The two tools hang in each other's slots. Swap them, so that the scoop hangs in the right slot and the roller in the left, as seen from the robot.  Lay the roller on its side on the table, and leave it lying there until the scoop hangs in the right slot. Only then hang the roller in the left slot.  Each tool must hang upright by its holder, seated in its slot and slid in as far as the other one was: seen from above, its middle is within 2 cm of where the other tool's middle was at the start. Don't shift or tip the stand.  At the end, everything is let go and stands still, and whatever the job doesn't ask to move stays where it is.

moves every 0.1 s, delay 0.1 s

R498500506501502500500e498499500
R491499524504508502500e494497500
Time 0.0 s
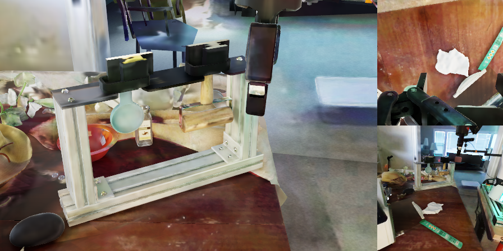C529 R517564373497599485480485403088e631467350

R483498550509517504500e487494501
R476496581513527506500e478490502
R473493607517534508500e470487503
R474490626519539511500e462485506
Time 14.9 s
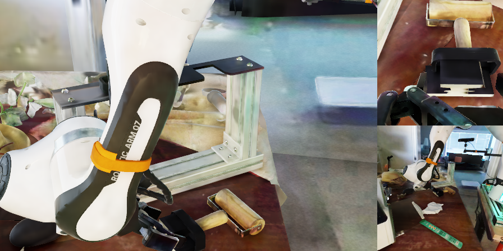C529 R491645413566562542554499416088e521510372

hold
R492479496
R485457491
R486438493497501506500
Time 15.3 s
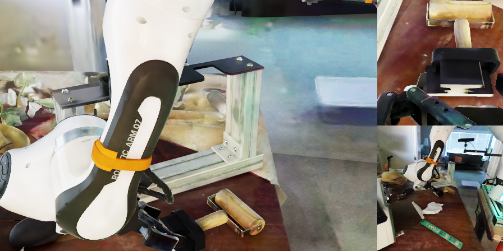C529 R489643414565563542554500416088e523506372

R491427494492502510500
R499420499489502515500
R505418503486502518500
R509417506485502520500
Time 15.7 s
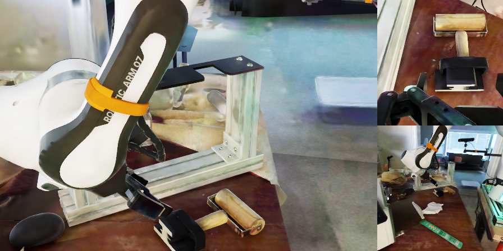C529 R484622414557573537552502415088e533491372

R511418505484502520500
R511419504485501521500
R509420503485501521500
R508420502486501521500
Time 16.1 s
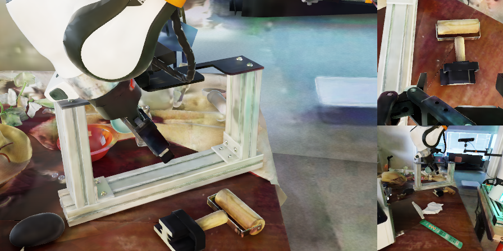C529 R485598417541588524548502412088e553472372

R506421503486500521500
R503425506486500522500
R500430509487500522500
R493446519489500518500
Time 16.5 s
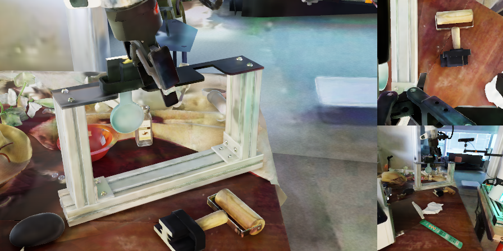C529 R486575419520598510544500410088e572463368

R487460527492499513500
R481474531494498509500
R474488536496498506500
R467496540497498504500
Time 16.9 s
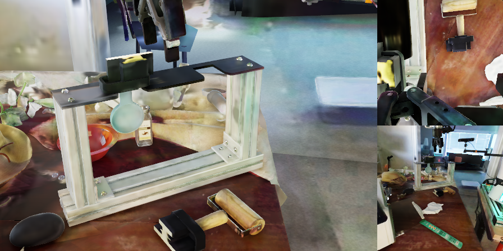C529 R485563426507600504543501410088e579461367

R463503545497498503500
R466506538497498502500
R465512539497498502500
R464515540497498502500
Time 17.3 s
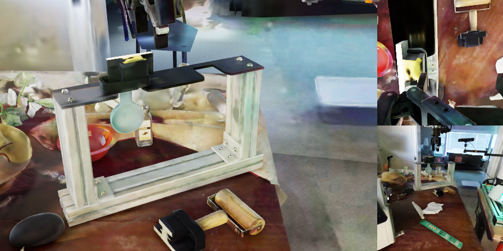C529 R479564437503600503542501409088e573463372

R463517541497497502500
R468515535497497502500
R474520527498497501500
R479523518499497501500
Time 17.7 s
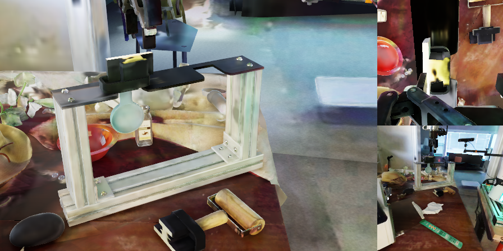C529 R474568446501600501542500409088e567466377

R483525512
R485523509
R487520507
R488517506
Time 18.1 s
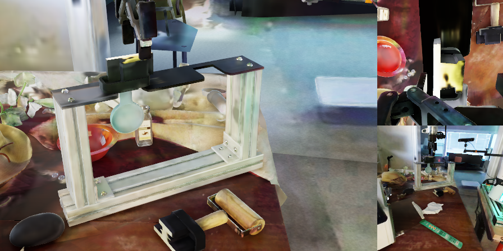C529 R472574448501600501542501409088e563468379

R489515506
R490514506
R490514506
R491515506
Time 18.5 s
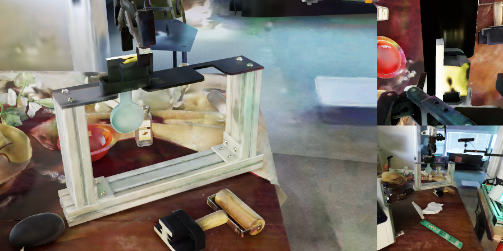C529 R471577448501600501542501409088e562469380

R491512505
R492510505
R492507504
R492506504
